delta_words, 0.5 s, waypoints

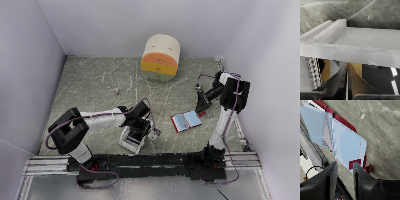R 324 900 474, -74 61 -29, 57 79 22, 23. L -8 902 356, 44 90 2, -46 25 -85, 0. Camera 938, 4 86 51, 100 -4 0

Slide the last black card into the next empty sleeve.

R right 0 open 1 L right 5 down 13 away 8 tipaway 0
